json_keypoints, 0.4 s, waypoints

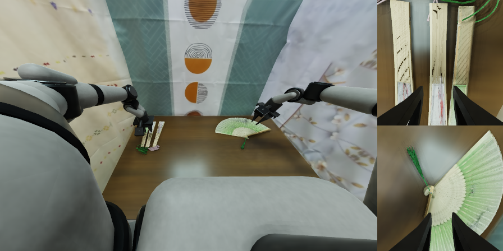R 477 -310 135, -2 30 -95, 84 52 15, 24. L 491 302 52, 1 0 -100, -6 100 0, 34. Base. Camera 63 58 533, 70 0 -72, -1 -100 0
{"right": {"points": [479.6, -346.1, 249.2, 459.1, -321.1, 131.5, 495.8, -298.6, 138.0]}, "left": {"points": [490.2, 301.2, 171.6, 489.7, 328.9, 51.8, 493.1, 274.6, 51.5]}, "base": [0.0, 0.0, 0.000]}

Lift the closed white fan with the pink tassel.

{"right": {"points": [479.6, -346.1, 249.1, 459.1, -321.2, 131.4, 495.8, -298.6, 137.9]}, "left": {"points": [493.0, 298.9, 148.0, 491.9, 327.2, 28.1, 494.7, 271.9, 27.8]}}
